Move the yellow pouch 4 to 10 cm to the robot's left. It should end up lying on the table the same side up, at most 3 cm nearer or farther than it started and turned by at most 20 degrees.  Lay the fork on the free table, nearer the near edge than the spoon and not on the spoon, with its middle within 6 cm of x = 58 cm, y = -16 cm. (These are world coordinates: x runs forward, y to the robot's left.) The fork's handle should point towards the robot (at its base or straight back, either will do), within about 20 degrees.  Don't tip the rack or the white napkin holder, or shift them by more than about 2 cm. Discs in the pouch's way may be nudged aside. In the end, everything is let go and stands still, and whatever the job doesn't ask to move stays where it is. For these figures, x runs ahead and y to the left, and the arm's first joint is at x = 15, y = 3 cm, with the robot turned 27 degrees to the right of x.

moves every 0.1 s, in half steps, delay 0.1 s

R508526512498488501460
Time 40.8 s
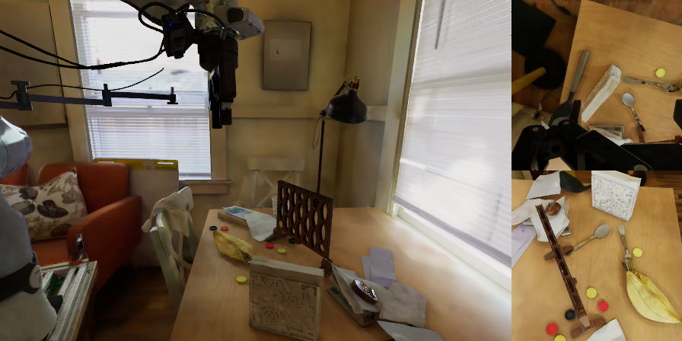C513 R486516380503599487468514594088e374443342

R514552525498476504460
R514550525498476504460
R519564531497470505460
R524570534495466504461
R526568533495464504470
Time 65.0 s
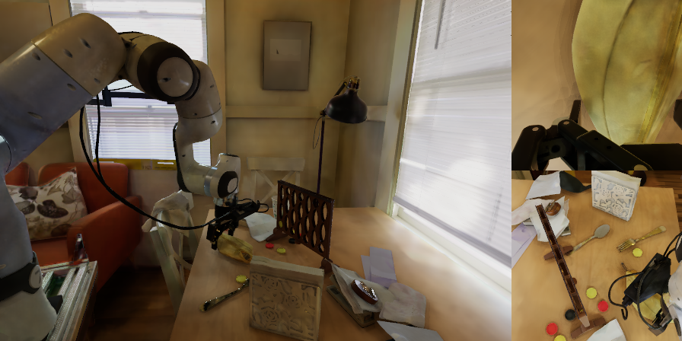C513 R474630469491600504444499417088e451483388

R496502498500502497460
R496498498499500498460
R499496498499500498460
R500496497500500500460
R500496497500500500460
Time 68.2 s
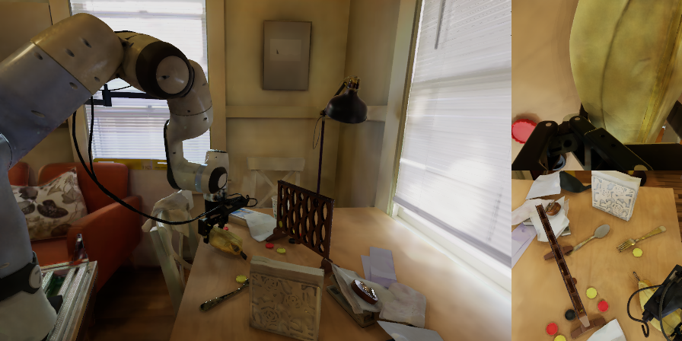C513 R463627477493600506443501418074e446482393

R489508518
R490514519
R490518519
R493520519
R496520517
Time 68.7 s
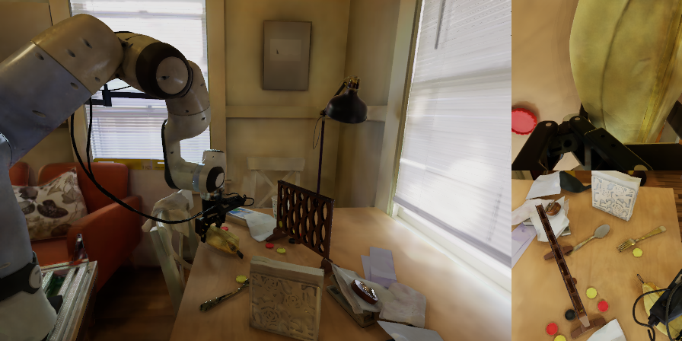C513 R461627478493600506443501418074e445482394

R502520514
R505520515
R506520513
R506518513
R505518515
R503516513
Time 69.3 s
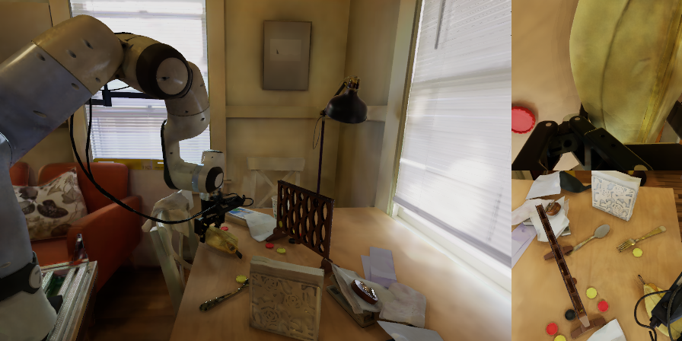C513 R460628479493600505443500418074e445482395

R503512510
R502508506
hold
hold
R500496497
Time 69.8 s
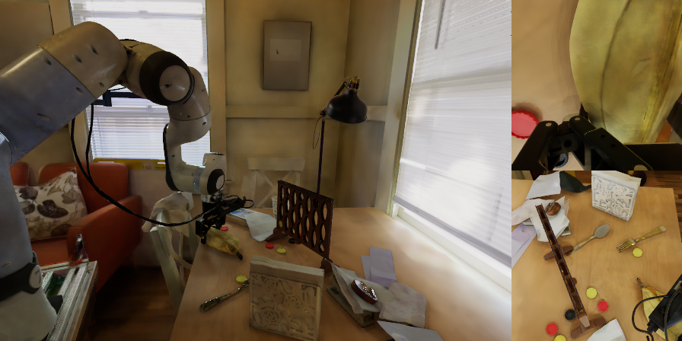C513 R461630481493600505443500418074e445485396

R499496496
R499496496
R499496496
R499496496
R499496496
R499496496
R499496496
R499496496
R499496496
R499496496
R499496496
R499496496
R499496496
R499498496500502500514
R499498498500502500514
R500500500500502500514
R500502500500502500508
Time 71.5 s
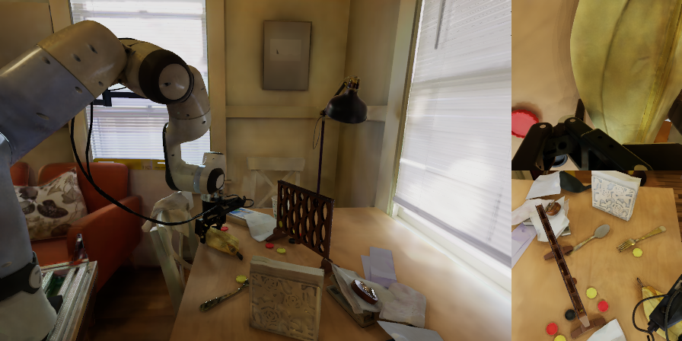C513 R461630480493600505443500418084e445484396

R497506500
R496508498
R497508500
R498506501
R500504503
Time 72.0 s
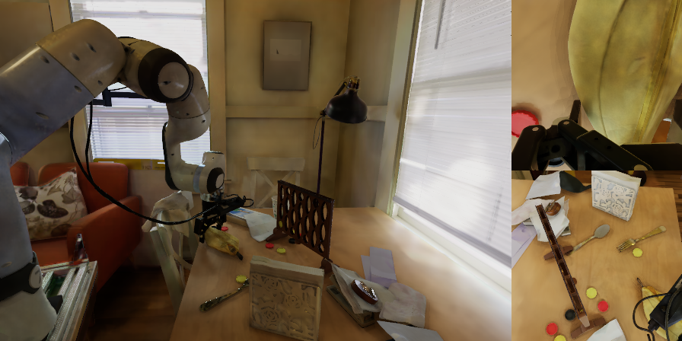C513 R461629480493600504442499419088e445483396

R500504503
R498504504
R498476504
R498446504
R501404502
R505368496
R513346481
R521340466
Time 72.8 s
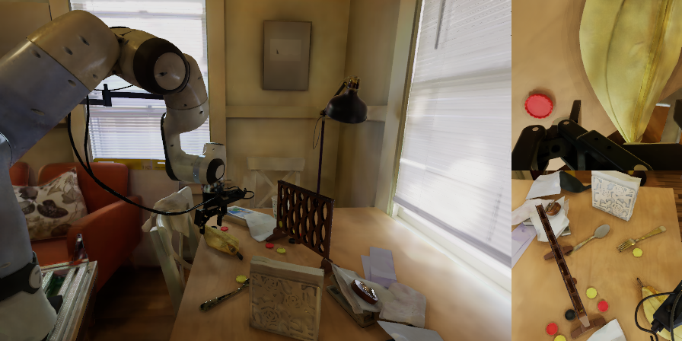C513 R461616483493600506440500420088e443477392

R523358456499494498500
R522378455499492498500
R511422461500492500500
R502458472498492501500
R496484483498492501500
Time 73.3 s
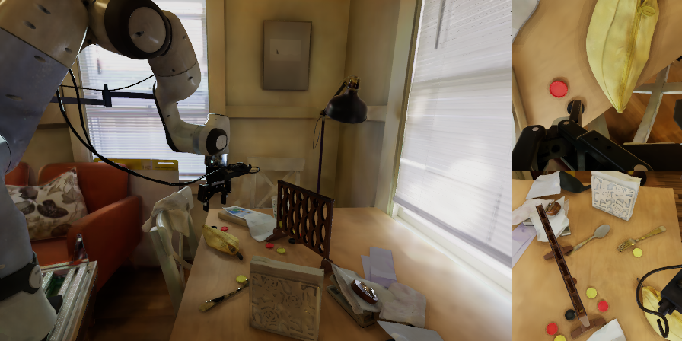C513 R466596478494600505440501420088e438465383

R494494490500494503500
R495496494500494503500
R498494494501494502500
R500492497
R502492496
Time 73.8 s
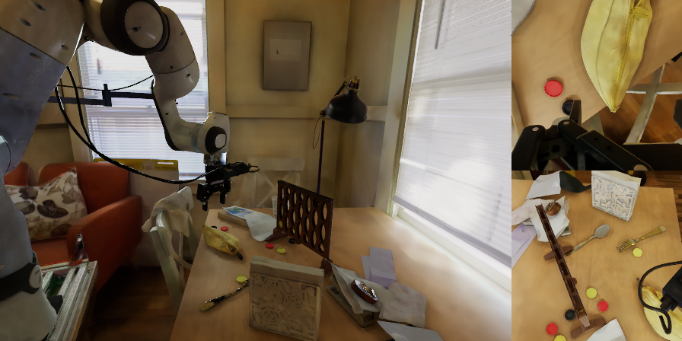C513 R465596477493600505441500419088e437464382

R500494497
R500496497
hold
hold
hold
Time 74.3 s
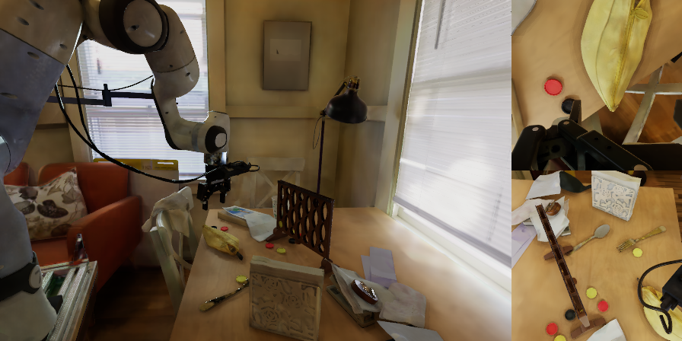C513 R465595476493600505442500418088e437463381

hold
hold
hold
hold
hold
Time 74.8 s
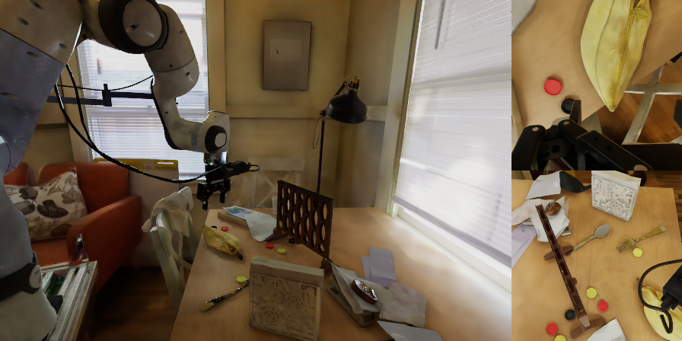C513 R465595476493600505442500418088e437463381

hold
hold
hold
hold
hold
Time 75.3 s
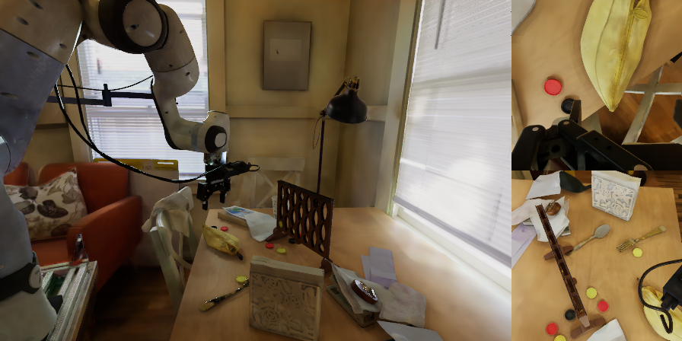C513 R465595476493600505442500418088e437463381

hold
hold
hold
hold
hold
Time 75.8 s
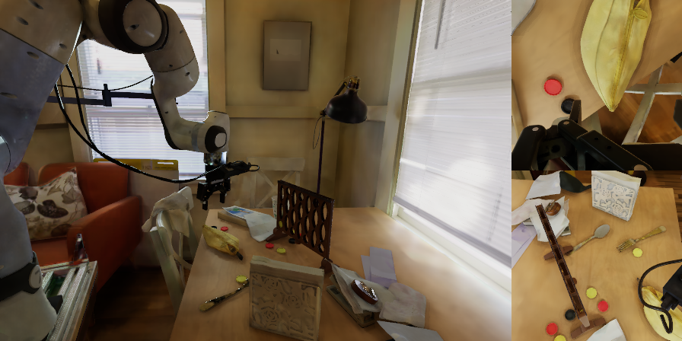C513 R465595476493600505442500418088e437463381

done
